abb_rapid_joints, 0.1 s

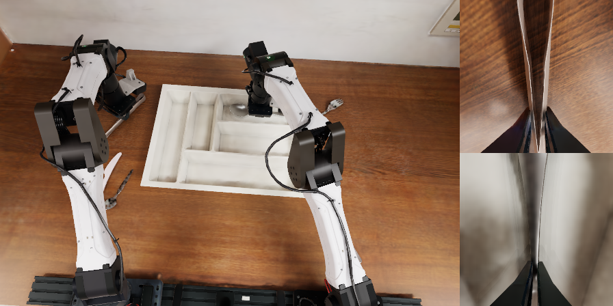R joints 21 156 148 -71 4 111, 527 -60 23, 19 1 -98, -98 2 -19, 6. L joints 10 146 129 -72 -1 41, 487 344 13, 0 0 -100, -50 -87 0, 13. Camera -6 7 794, 45 1 -90, 6 -100 2
T_ROB_R: MoveAbsJ [21.3,156.0,148.3,-70.8,3.6,111.0], vmax, fine, tool0;
T_ROB_R: g_MoveTo 6.0;
T_ROB_L: MoveAbsJ [9.7,145.6,129.4,-71.6,-0.5,40.6], vmax, fine, tool0;
T_ROB_L: g_MoveTo 13.1;

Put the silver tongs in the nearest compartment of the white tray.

T_ROB_R: MoveAbsJ [21.3,155.7,147.2,-70.3,3.8,111.0], vmax, fine, tool0;
T_ROB_R: g_MoveTo 0.0;
T_ROB_L: MoveAbsJ [9.6,146.0,129.7,-71.7,-0.4,40.7], vmax, fine, tool0;
T_ROB_L: g_MoveTo 0.0;
